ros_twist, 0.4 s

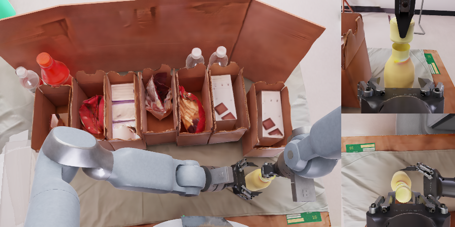R 245 -240 216, -1 0 -100, -5 100 0, 35. L 245 -240 95, 7 -82 -57, -100 -9 0, 83. Camera 119 50 1172, 31 1 -95, 2 -100 0

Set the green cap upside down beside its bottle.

right_twist: {linear: {x: -0.004, y: 0.014, z: 0.002}, angular: {x: 0.20, y: 0.00, z: 0.02}}
right_gripper: {position: 0.000}
left_twist: {linear: {x: -0.002, y: 0.025, z: 0.012}, angular: {x: -0.06, y: 0.00, z: 0.00}}
left_gripper: {position: 0.084}
